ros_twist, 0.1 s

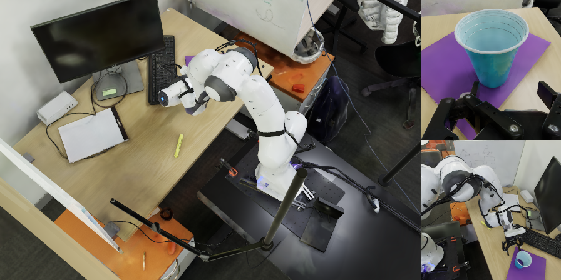R 536 -156 60, 1 -82 -58, -100 2 -5, 88. Camera -263 709 1733, 31 -34 -89, -75 -66 0

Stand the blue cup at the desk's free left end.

twist: {linear: {x: -0.002, y: 0.004, z: 0.001}, angular: {x: 0.02, y: -0.01, z: -0.03}}
gripper: {position: 0.088}
